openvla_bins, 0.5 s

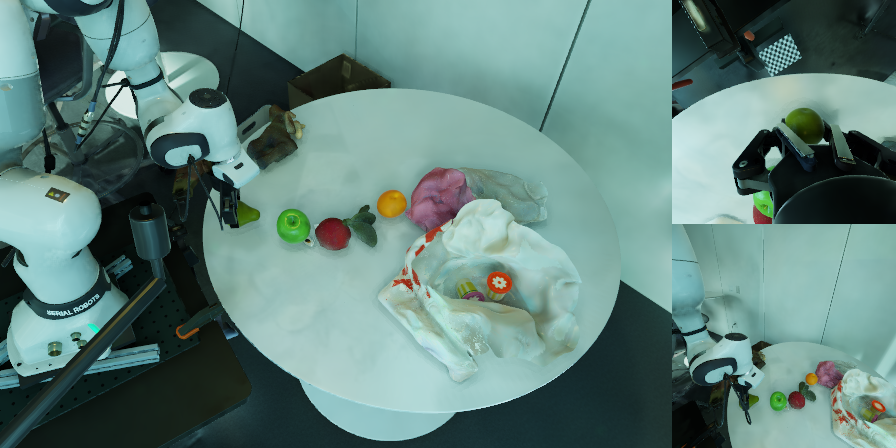R -241 -22 1271, 1 64 77, -4 -77 64, 61. Camera 999, 0 -64 -77

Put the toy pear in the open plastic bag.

186 113 68 128 114 112 58
